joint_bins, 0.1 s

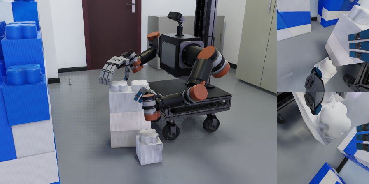R joints 159 -104 18 70 6 -39 -129, 490 13 509, -5 -5 -100, -98 -20 6, 140, tips -101 -35 149, -163 -199 128, -134 -217 126, -105 -237 123. L joints -134 -60 -73 48 -109 -119 -51, 422 350 404, 49 -10 -87, 3 -99 14, 122, tips -103 42 146, -145 186 137, -115 203 136, -83 213 136. Camera 943 1677 1041, -32 -88 -34, -94 34 0

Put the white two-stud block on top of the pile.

135 130 130 131 136 124 126 255 128 128 128 128 128 128 128 128 128 127 127 127 128 128 128 128 128 128 128 219 128 128 128 128 128 128 128 128 128 128 128 128
